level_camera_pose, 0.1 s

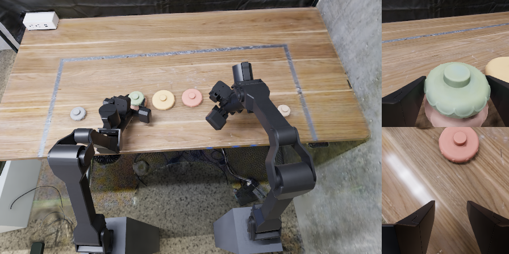R 94 753 429, -39 87 30, 61 0 79, 36. L -228 811 508, 27 27 92, 96 0 -28, 63. Camera 848, -1 90 43, 100 1 0
R523688357461587530561500579036 L443703377527527592596500472063

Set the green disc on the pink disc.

R538690358467587537574500567036 L443705377527527592596500472058
